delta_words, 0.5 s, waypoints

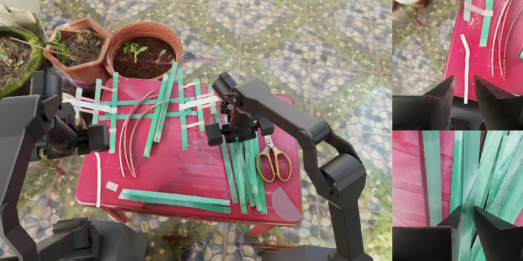R 137 778 349, 3 100 -3, 98 -2 21, 11. L -278 663 265, -1 99 12, 99 -1 16, 23. Camera 794, 2 90 44, 100 -2 0

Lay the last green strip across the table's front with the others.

R left 1 up 34 away 1 close 11 L right 0 tipaway 0 close 1
